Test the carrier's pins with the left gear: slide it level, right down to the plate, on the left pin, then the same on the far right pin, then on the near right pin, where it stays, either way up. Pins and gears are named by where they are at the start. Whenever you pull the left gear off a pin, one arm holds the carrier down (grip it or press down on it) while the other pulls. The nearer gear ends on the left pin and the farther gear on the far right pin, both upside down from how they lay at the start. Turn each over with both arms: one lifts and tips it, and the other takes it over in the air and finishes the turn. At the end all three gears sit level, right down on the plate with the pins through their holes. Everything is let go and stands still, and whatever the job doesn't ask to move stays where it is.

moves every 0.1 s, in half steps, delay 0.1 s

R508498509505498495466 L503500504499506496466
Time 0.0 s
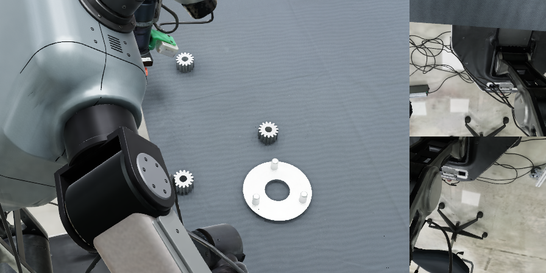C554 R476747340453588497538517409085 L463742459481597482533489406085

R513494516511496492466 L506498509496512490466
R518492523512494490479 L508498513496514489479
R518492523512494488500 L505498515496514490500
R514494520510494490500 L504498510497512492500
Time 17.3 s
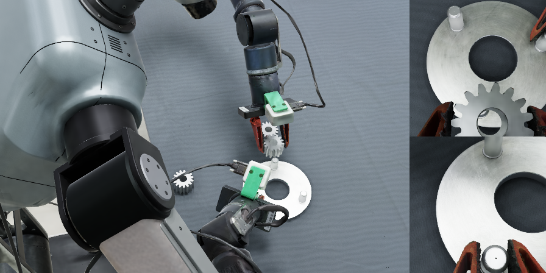C554 R528757397533565568591499458014 L538747417516577439404499473042

R499506496 L501498492
R499504496 L501496494
R499506496 L501494496
R499506496 L501494496
R499506496 L501494496
R497506496 L501494496
R499506496 L502494498
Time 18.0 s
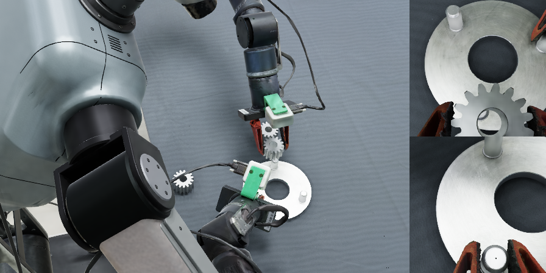C554 R528757397533565568591499458014 L538747417516577438404499473042

R499506496 L502494498
R499504496 L500496498
R499506496 L500496500
R499506496
R499506496
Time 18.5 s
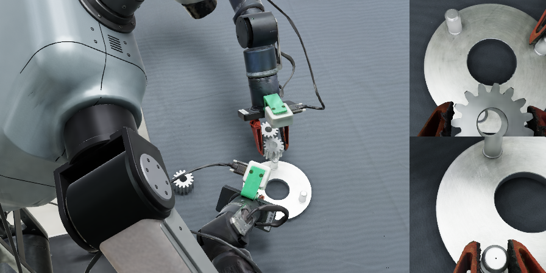C554 R528757397533565568591499458014 L538747416516577438404499474042

R498504498
R499504496
R499506496
R499506496 L502502500
R499506496 L502506500
R499506496 L502510500
R499504496 L502512500
R499506496 L500510500
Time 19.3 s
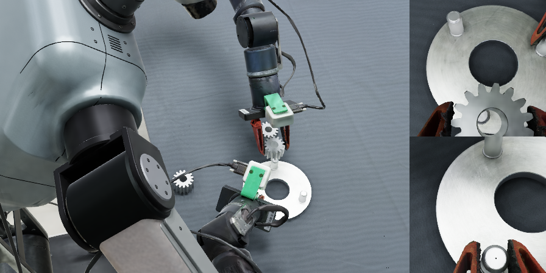C554 R528757397533565568591499458014 L538747416516577438403499474042

R499506496 L500510498498500500490
R499506496 L500512498
R497506496 L498514498
R499506496 L498514500
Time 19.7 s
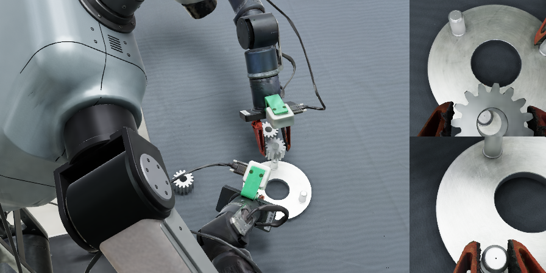C554 R528757397533565568591499458014 L538748416516576437403500474042

R499506496 L500512500
R499506496 L500512498
R497506496 L499512496498500500490
R499506496 L499512496
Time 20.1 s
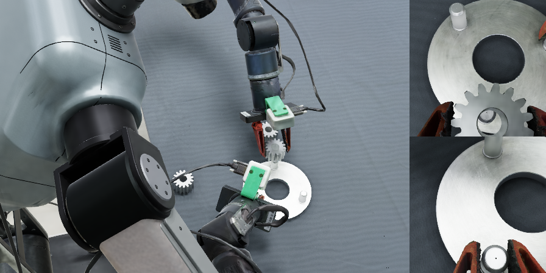C554 R528757397533565568591499458014 L539750416517576437403500474042

R499506496 L500514498
R499504496 L500512498
R499506496 L497510496
R499506496 L497510496
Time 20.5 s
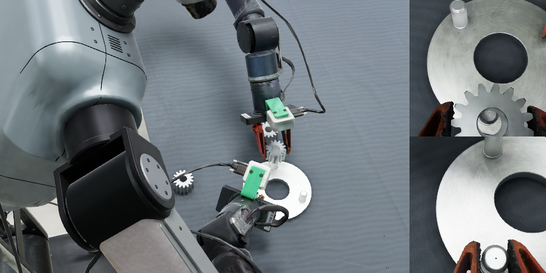C554 R528757397533565568591499458014 L539751417517576437403500474042

R499504496 L497512496
R497506496 L497512496
R499506496 L499510496
R499506496 L499510494
